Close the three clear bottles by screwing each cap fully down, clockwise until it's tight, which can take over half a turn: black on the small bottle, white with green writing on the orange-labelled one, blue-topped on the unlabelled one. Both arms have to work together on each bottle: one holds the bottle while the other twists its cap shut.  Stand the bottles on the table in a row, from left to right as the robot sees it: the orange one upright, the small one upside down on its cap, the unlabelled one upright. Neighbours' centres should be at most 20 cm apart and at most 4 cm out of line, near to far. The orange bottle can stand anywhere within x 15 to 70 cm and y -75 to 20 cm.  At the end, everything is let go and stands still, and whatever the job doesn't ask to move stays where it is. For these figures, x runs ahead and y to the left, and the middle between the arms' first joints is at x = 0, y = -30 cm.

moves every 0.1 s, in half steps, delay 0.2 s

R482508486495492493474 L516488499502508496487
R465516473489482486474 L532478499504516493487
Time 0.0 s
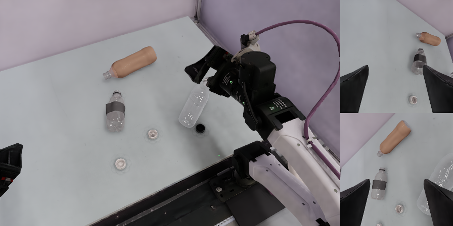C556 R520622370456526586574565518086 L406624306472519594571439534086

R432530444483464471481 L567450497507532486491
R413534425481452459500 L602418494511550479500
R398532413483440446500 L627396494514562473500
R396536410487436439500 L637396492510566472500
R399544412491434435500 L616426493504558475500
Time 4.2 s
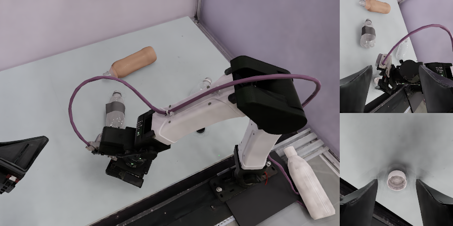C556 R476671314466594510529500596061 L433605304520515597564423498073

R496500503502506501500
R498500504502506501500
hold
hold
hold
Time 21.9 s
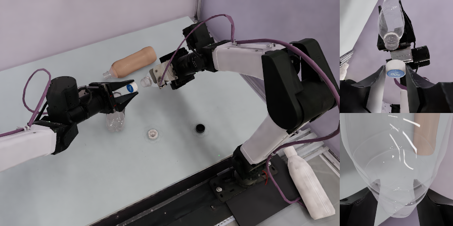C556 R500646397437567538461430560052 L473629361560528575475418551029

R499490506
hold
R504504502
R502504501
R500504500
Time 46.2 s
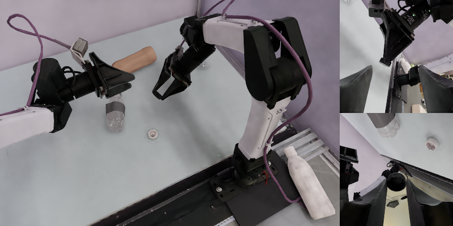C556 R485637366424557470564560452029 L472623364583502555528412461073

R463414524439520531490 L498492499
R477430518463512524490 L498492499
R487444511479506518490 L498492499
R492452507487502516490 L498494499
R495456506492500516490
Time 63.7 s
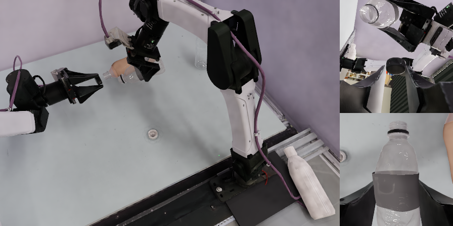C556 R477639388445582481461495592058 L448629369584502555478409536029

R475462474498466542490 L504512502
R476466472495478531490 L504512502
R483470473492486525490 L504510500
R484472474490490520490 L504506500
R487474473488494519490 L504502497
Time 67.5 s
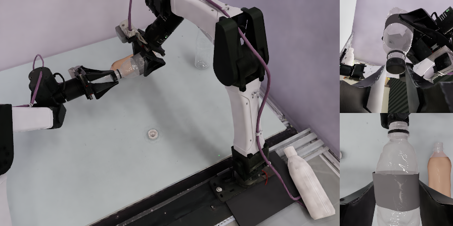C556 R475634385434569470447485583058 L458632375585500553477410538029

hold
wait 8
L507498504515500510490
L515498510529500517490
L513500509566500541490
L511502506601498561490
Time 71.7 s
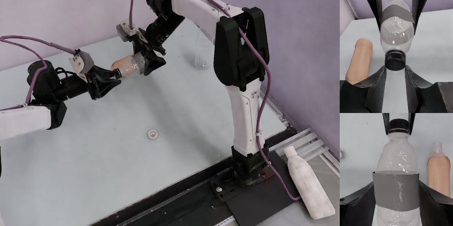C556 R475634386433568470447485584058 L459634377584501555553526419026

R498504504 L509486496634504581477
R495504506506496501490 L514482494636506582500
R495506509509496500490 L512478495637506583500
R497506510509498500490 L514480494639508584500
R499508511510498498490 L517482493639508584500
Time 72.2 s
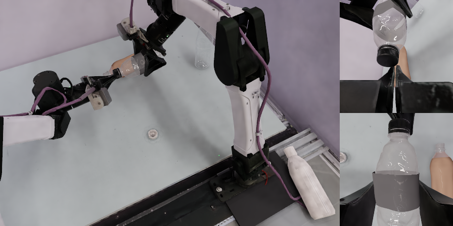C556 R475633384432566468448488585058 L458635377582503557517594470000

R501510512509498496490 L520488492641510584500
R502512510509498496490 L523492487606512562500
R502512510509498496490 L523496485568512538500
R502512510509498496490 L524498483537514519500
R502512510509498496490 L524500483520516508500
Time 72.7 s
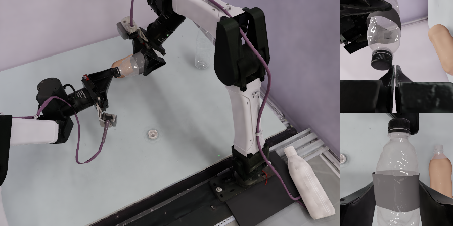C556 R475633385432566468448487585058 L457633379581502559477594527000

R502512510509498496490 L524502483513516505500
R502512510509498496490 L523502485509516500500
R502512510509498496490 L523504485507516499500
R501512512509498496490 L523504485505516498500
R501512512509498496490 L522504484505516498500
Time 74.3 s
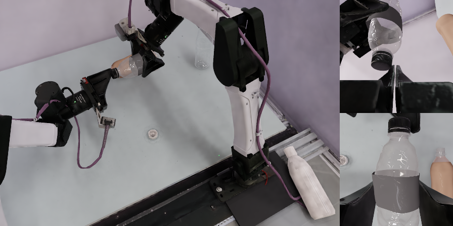C556 R473633382432565466446488583058 L455632376580501560474591533000

R514514525510504494490 L494498468462516473500
R515514523508504493490 L497498471473516482500
R515514519506504492490 L499498477484516487500
R512512511504504493490 L500500478488516492500
R508508484491500495490 L486518493483506493500
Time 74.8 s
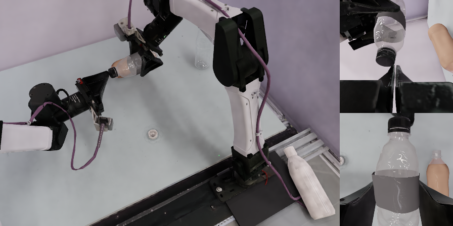C556 R473633388432568473447480582058 L457627371584498555488597523000

R506504471486498497490 L473540504476498494500
R505502469485498499490 L471546508476496494500
R504500471485498499490 L472544510478494495500
R502500474487498500490 L475540509481494497500
R499496479490498502490 L486536509485496499500
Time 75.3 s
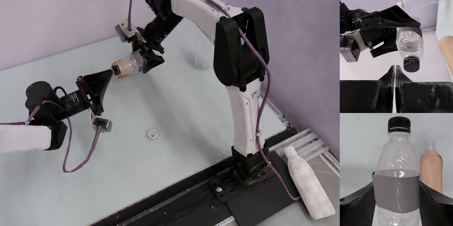C556 R474635388433570473447481583058 L457626370586497551491597521000

R496494487494498503490 L497530505491498500500
R495494493 L501522503495498502500
R496494498 L501512503
R497496501
R498498504 L501494503
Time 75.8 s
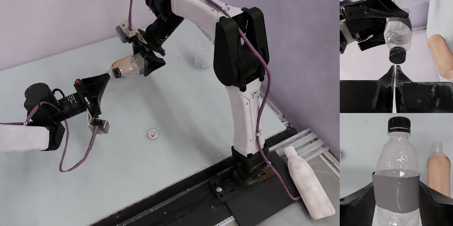C556 R474634385434568470447485583058 L455631370585500553492599513000

R498498504 L502492501
R498498504 L502492501
R498498504 L501492503
R498498504 L499494502
R498498504 L499494502
R498498504 L500494500
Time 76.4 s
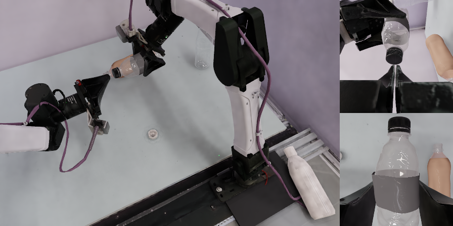C556 R474634385433568469447485583058 L455631371585500553491599513000

R498498504 L500494500
R498498504 L500494500
L499492502472500481540
L498490504443500462540
L499488506418500446540
L501478507404500437513
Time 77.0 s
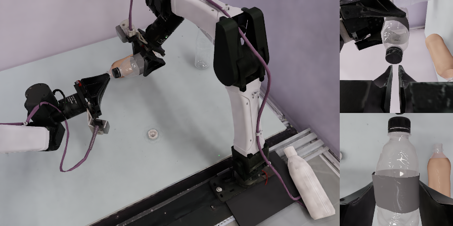C556 R474634385433568469447485583058 L455633371584501554499600500039

L515466515428500452508
L527464518456500468500
L533472519478500482500
L537482515488502489500
L530488511490502493500
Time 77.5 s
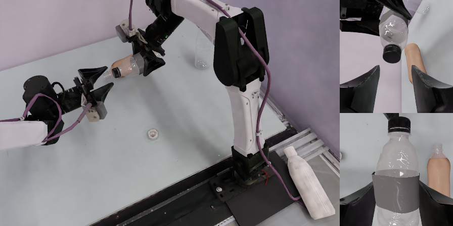C556 R474634385433568470447485583058 L456631373584500555520593469049

L518494509494502495500
L508500506493500496500
L507502504493500496500
L507502504495502497500
L507502504495502497500
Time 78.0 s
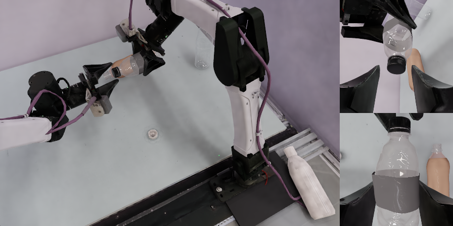C556 R474634386433568470447484583058 L459629374584500554521592467049

L507500504
L506502501
L505504498
L503504499
hold
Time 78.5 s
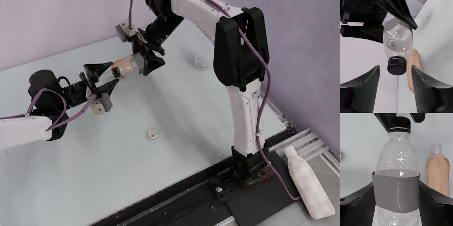C556 R474634386433568470447484583058 L460629375584500554522591465049

hold
hold
hold
hold
L502496501502500501460
L502498501502500501460
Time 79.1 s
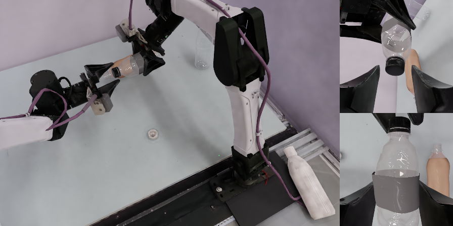C556 R474634386433568470447484583058 L460630375584500554522591465049

L502498501502500501462
L502498501502500501471
L505500503541500526471
L507502504580500550471
L508502502615500573490
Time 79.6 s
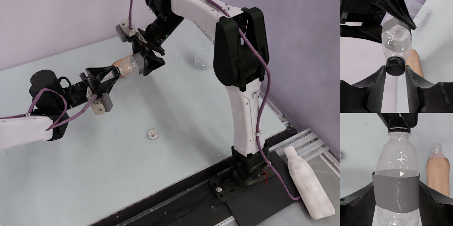C556 R474634386433568470446483582058 L460630375584500554519593469029

R503502495494504499490 L508502497639500588490
R504500488488506498490 L508496493616500572490
R502498488487506500490 L509492491584502550490
R498496486487506500490 L509490487554502530490
R498496486490504502490 L509492487536504518490
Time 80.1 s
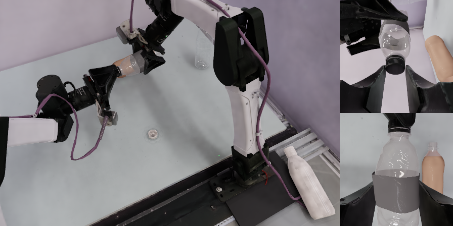C556 R474635387434570472445481581058 L459632377583502555485597518029

R498496487492502503490 L509490487528504512490
R497496492494500503490 L509492487524504510490
R497496492494500503490 L510492485522504509490
R496496491494500503490 L510492485520504508490
R496496491 L509492487519504507490
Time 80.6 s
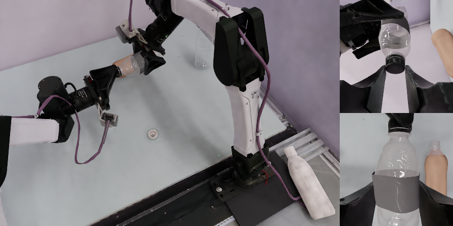C556 R475635387434570472446483582058 L459631377583502556482595524029

R497498494 L510492489517504507490
R497498496 L509492491512504506490
L509492491509504505490
L508494493505504503490
L509494496
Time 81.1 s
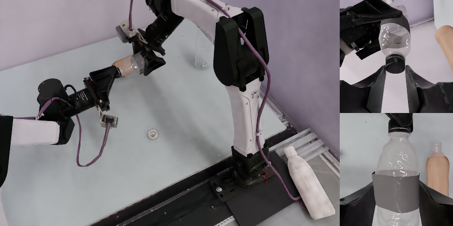C556 R475634386434569470446484583058 L459631377583501556478592531029

L509494496
R498500504 L509496496496504498490
R498500504 L506496497495504497490
R498500504 L506496497495504497490
R498500504 L506496497495504497490
R498500504 L506498497496504498490
R498500504 L506498497496504498490
R498500504 L506496497496504498490
L506498497
L505498498
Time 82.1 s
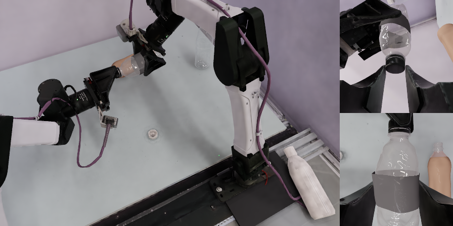C556 R475634385434568469447486584058 L459631376583501556478592533029

L504498497
R496500503 L503496499
R496500503 L503496499
R496500503 L503498499
R496500503
R495500504
R495500504
R495500504
R495500504
R495500504
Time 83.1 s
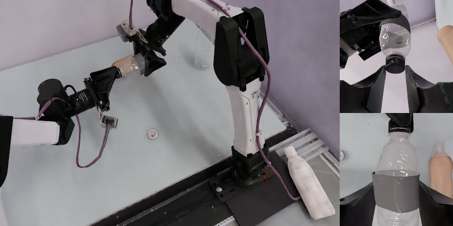C556 R475634385434568469447487584058 L460631376584501555478592532029

R495500504 L502496501499500497540
R495500504 L502498501499500497540
R495500504 L502498501500500500540
R512510504504500493490 L471500517498486499509
R521514504504502488490 L446500530498476499505
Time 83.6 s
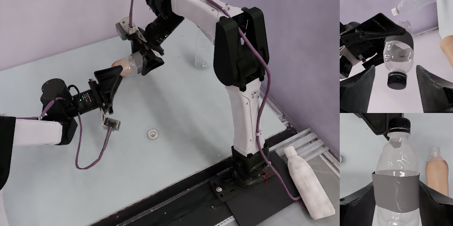C556 R472632385430564468447483583058 L468631372589501545482592535068

R521514504502502488490 L442500533498476499500
R521514504502502488490 L454504528498478499500
R519512503502502488490 L471504521498484499500
R517510502503502490490 L489504512498490499500
R526510511504500488490 L479504496498494499500
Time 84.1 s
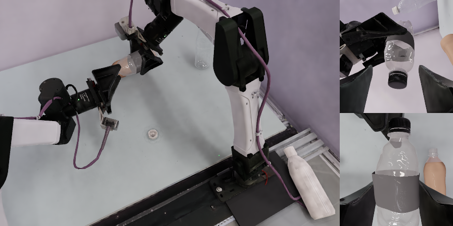C556 R473633386431566470447483583058 L462630375586500551480592533073

R535510520506500488490 L465504480
R550522535519498467490 L429488472489500487500
R559528555532498451490 L399472468477502475500
R566526568546494434490 L389442483460510455500
R572528574552494421490 L398424492444518439500
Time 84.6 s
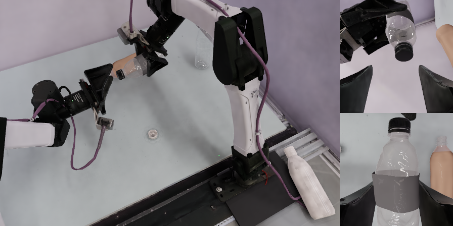C556 R480638391444579476445486582058 L449628374582498557484595526073

R578522575556492414490 L416422497434526436500
R581516574560492410490 L427420498429530436500
R586502578563492409490 L448440491436530449500
R586488585565492410490 L464464488443528462500
R582472590569492410490 L489492486458522476500
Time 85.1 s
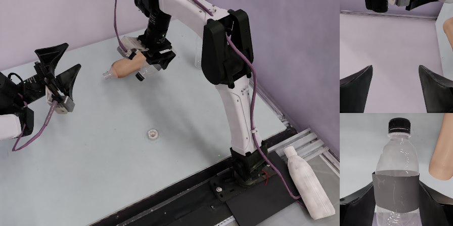C556 R491644401485599500436491576058 L429612376582486555518598498073

R576460592571492411490 L506510488471518487500
R567456589571490415490 L511520492480512494500
R559460582570490417490 L509520496488508498500
R544492563555492438490 L506518497492506498500
R525516547540494458490 L506516497494506499500
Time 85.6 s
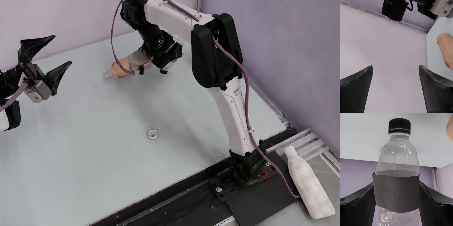C556 R505642414537586536429501570058 L428609375585485551527594482073

R508524533527496478490 L505516498496504500500
R497520528522498489490 L504514500
R493518521517498493490 L502514501
R493518517514498494490 L501514503
R496520512512498495490 L501512503
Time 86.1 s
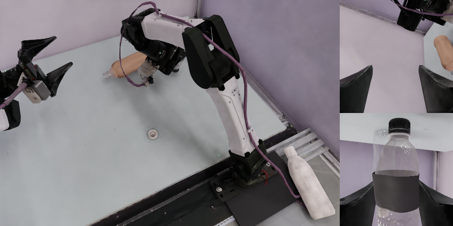C556 R507648418546577545428502569058 L428609374586486549527594480073

R494520511510498494490 L501512503
R495518509509496496490 L500512504
R494514511509498496490 L498512504
R495512509509498496490 L499508502
R494508511509498496490
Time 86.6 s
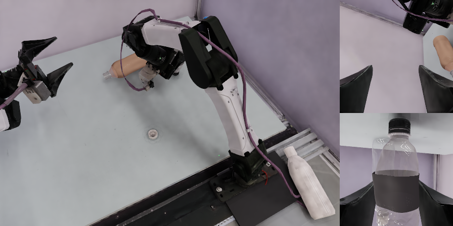C556 R508653418546576546428502569058 L428610374586486549527594479073

R496504507509498496490
R496504507507498495490
R497504505506498497490
R497504505505498496490
R497504505505498496490
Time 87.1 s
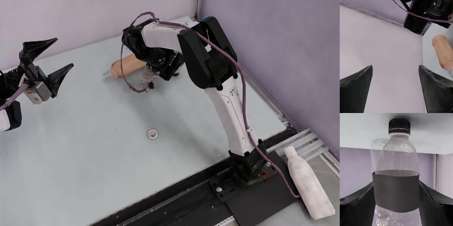C556 R507653419546575547428501569058 L428611374586486549527594479073

R497504505505498496490
R498504504
R498504504
R499504502
R499504502
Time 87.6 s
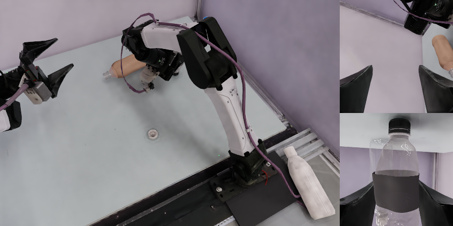C556 R507653419547573549427501569058 L428611374586486549527594479073

hold
R501504498
R501504498
hold
hold
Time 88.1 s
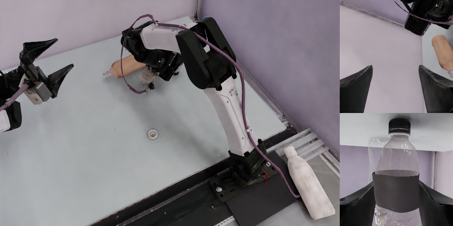C556 R507653419548573550427501568058 L428611374586486549527594479073

R501504498
R501504498
R501504498497500501530
R499504497499500502530
R499504497499500502527
R500494500
R500484504
R500484504
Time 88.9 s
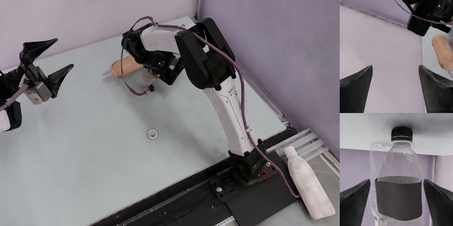C556 R507656419547574548427502568086 L428611374586486549527594479073

R498484504
R485472490 L507500504492502494500
R473462475 L513504505484502487500
R448444444503502506500 L528508512469504473500
R425428414502506513500 L541512517457508462500
R428440379495518536500 L547512518457508462500
R443460353488530557500 L540516518460508464500
